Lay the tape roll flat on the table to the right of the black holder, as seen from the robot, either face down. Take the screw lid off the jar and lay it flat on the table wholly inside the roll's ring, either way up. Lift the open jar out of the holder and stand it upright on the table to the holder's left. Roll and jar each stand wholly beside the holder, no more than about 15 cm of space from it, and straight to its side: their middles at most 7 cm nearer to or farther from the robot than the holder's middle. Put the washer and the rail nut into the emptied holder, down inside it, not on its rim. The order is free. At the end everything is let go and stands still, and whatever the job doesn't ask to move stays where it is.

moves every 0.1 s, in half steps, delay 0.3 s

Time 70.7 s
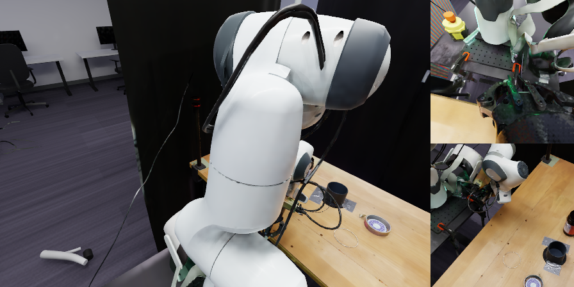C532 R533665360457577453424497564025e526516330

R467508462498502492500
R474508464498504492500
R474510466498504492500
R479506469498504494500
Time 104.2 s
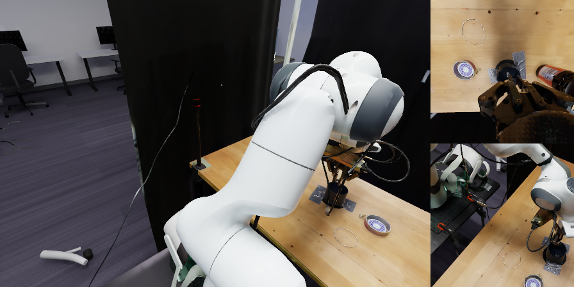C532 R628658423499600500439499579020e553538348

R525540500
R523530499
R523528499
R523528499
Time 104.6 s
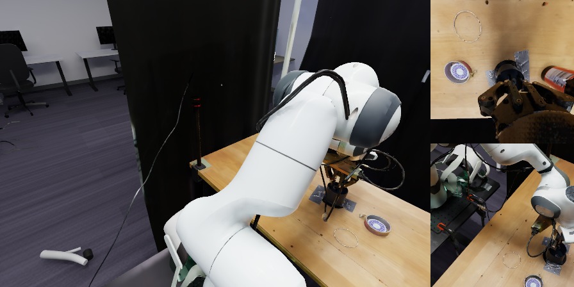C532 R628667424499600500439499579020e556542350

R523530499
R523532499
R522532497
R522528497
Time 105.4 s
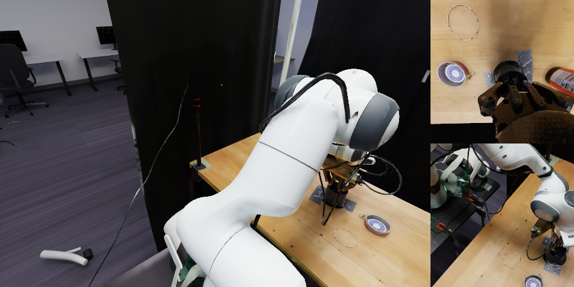C532 R628672424499600500439499579020e557545352

R520512498
R518512496
R512510498
R506506500
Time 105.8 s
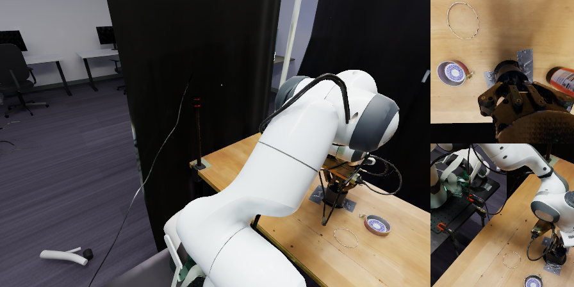C532 R629672424500600500438500579020e558545352

hold
R497496503
R494496502
R494496500
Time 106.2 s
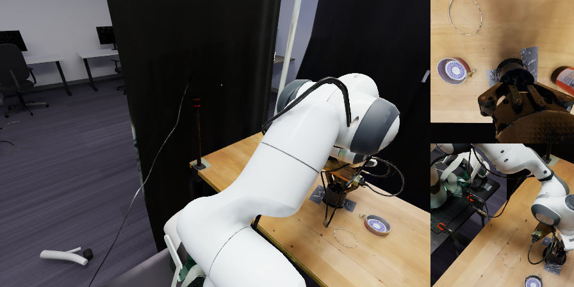C532 R632674423500600500437501578020e559547352

R493496498
R495496497
R494498496
R496498495
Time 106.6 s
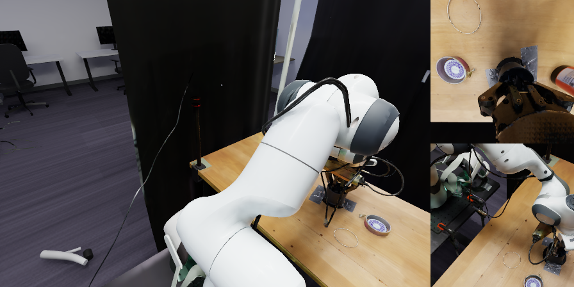C532 R632674424500600500437500578020e559547352

R496498495
R496498495500502500514
R497496497500502500510
R495496497500502500510
R495496497
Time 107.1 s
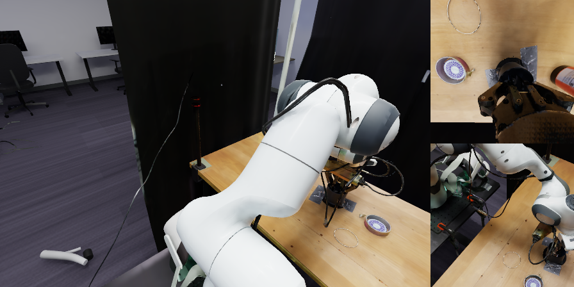C532 R631674424500600500437500578020e559547352

R495496497
R497498497
R497498499
hold
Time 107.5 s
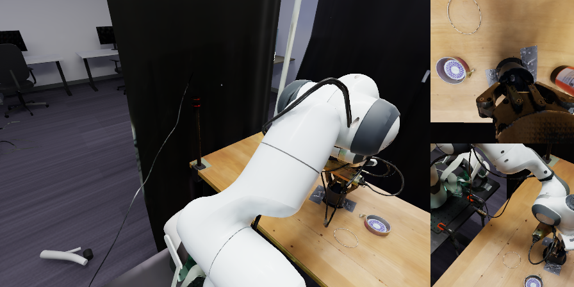C532 R631674424500600500437500578029e559547352

hold
hold
hold
R500476500
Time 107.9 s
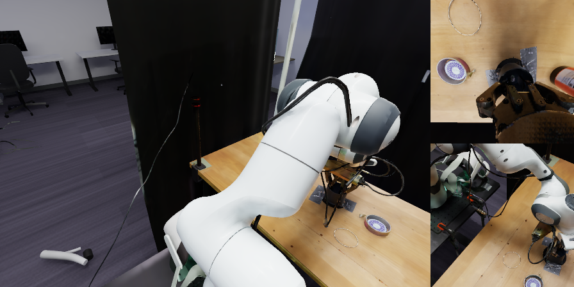C532 R631673423500600500437500578029e559546352

R500450500
R500408500
R497376499
R495356497
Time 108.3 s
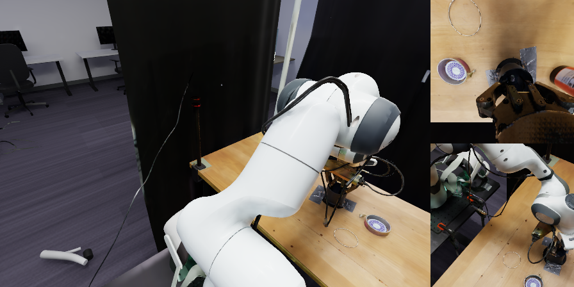C532 R631673423500600500438500578029e558546351

R495348497
R493370498501500502540
R494392500501500502540
R497438503501498502540
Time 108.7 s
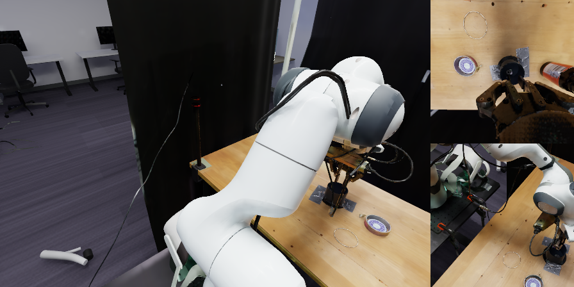C532 R632656423501600500438501578029e554539348

R498472507501498502540
R501498510501498502537
R503508510501500504528
R503508510501500502519
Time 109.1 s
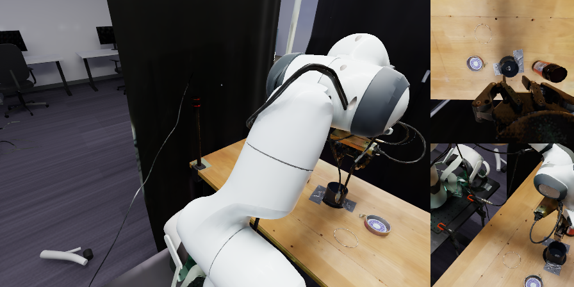C532 R631639422501600499438501578055e550532344

R504508511501500502510
R506508511
R506506511
R506502511
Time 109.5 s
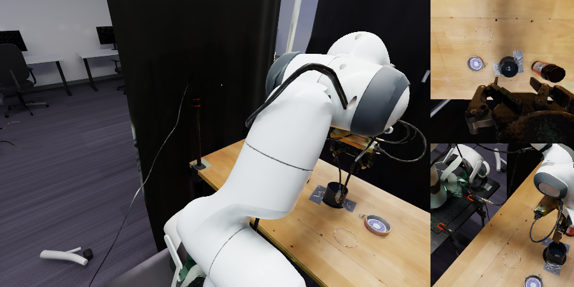C532 R630638422501600499438501578088e549532343

R503500510
R502498506
hold
hold
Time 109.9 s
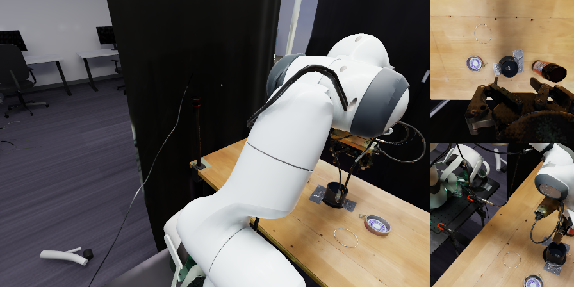C532 R631639423501600499438501578088e550533344

hold
hold
hold
hold
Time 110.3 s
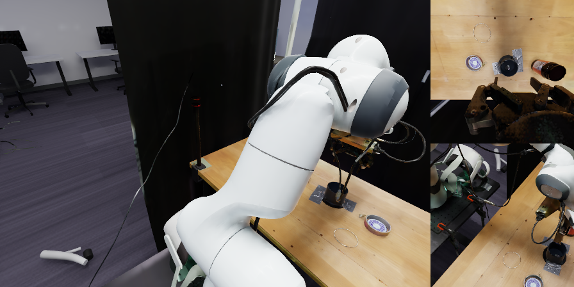C532 R631639424500600500438500578088e550533344

hold
hold
hold
hold
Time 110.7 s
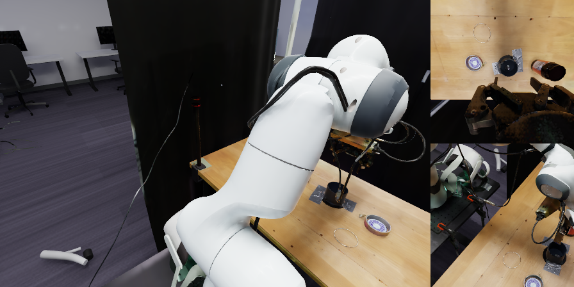C532 R631639424500600500438500578088e550533344

hold
hold
hold
hold
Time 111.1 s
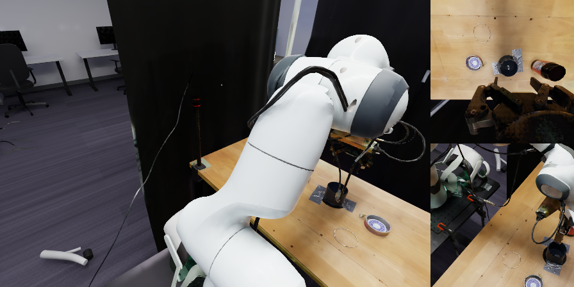C532 R631639424500600500438500578088e550533344

hold
hold
hold
hold
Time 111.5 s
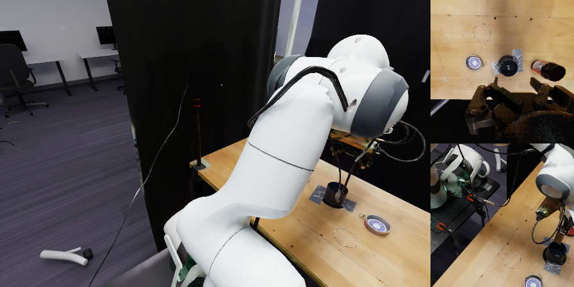C532 R631639424500600500438500578088e550533344

done
